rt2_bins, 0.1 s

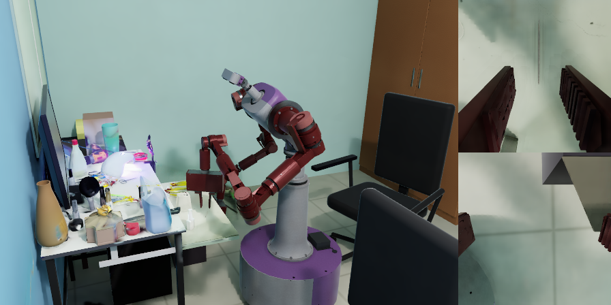R 319 -406 -488, 15 -2 -99, 2 -100 2, 92. L 512 161 -44, 1 0 -100, -91 41 -1, 31. Base. Camera 868 1752 801, -26 -90 -34, -96 28 0

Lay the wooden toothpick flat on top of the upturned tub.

0 128 128 128 128 128 128 0 128 128 128 128 128 128 173 128 128 128
